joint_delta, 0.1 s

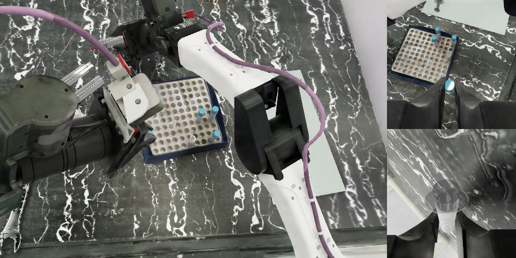R joints 33 154 129 -21 -6 93, 543 101 30, 53 47 -71, -62 -35 -70, 21. L joints -48 64 47 -6 10 4, 226 16 227, 49 -79 -38, -85 -53 -1, 14. Camera 23 15 703, 41 -13 -90, 1 -99 14

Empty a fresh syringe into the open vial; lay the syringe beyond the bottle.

R496496520526491503479 L500500500500500500486
